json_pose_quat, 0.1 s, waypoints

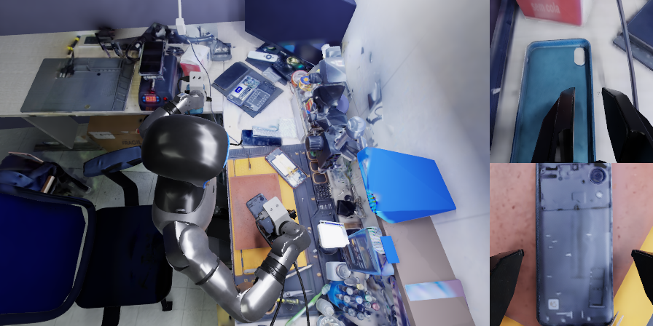R 219 -38 49, -30 41 -86, 82 57 -1, 82. L -58 473 50, -6 76 -64, 100 3 -6, 21. Camera 135 -167 800, -1 40 -92, 100 2 0
{"right": {"position": [0.219, -0.038, 0.049], "rotation": [0.239, -0.448, -0.854, -0.118], "gripper": 0.082}, "left": {"position": [-0.058, 0.473, 0.050], "rotation": [0.322, -0.639, -0.642, -0.273], "gripper": 0.021}}

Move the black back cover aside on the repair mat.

{"right": {"position": [0.219, -0.039, 0.026], "rotation": [0.236, -0.448, -0.855, -0.116]}, "left": {"position": [-0.018, 0.477, 0.085], "rotation": [0.302, -0.669, -0.595, -0.327], "gripper": 0.064}}
